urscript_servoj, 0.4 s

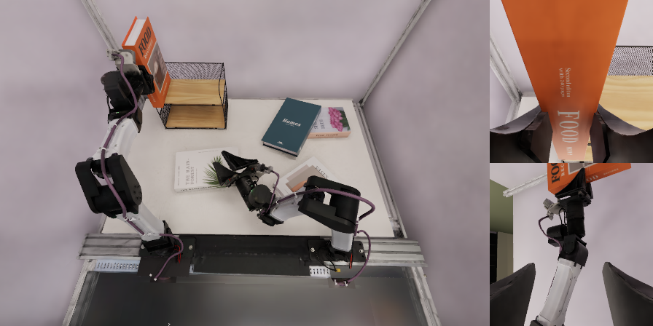R joints 68 110 41 83 37 108, 248 105 219, 85 49 21, -6 48 -88, 70. L joints 13 98 79 20 13 -1, 543 398 314, 100 0 -2, 0 -100 0, 35. Camera -122 16 845, 50 2 -87, 2 -100 -1
servoj([1.1860, 1.9203, 0.7167, 1.4515, 0.6380, 1.8861]) # right
rq_move(53) # right
servoj([0.2341, 1.7120, 1.3809, 0.3539, 0.2294, -0.0097]) # left
rq_move(154) # left

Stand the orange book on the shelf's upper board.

rq_move(51) # right
servoj([0.2340, 1.7311, 1.3904, 0.3660, 0.2380, -0.0105]) # left
rq_move(184) # left
